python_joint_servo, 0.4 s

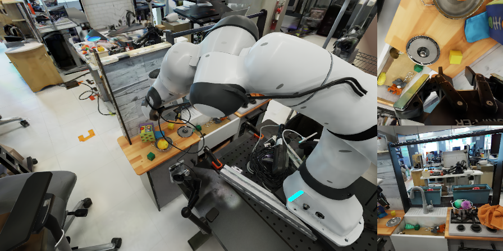R joints 49 66 -38 -93 37 151 49, 673 134 98, 17 -22 -96, 75 66 -2, 50. Camera -15 472 781, 60 -40 -70, -56 -83 -1
arm.servo_j([0.862, 1.156, -0.662, -1.619, 0.640, 2.631, 0.850])
arm.gripper.move(0.050)

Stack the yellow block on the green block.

arm.servo_j([0.834, 1.266, -0.661, -1.490, 0.645, 2.624, 0.935])
